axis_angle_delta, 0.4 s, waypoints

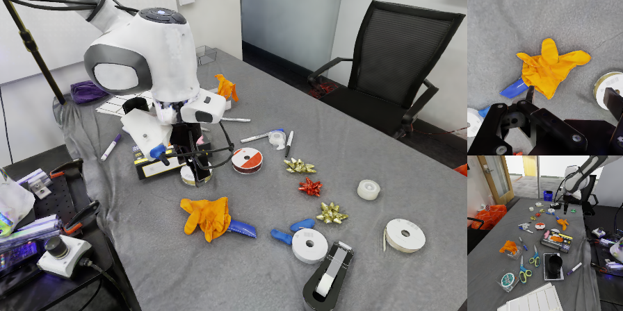R 428 -292 168, -4 0 -100, 3 100 0, 88. Camera 281 -727 624, 39 63 -68, 82 -57 -6

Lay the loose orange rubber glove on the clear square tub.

position: 0.3 -1.8 -6.7; rotation: -0.17 -0.71 -0.68 3.0
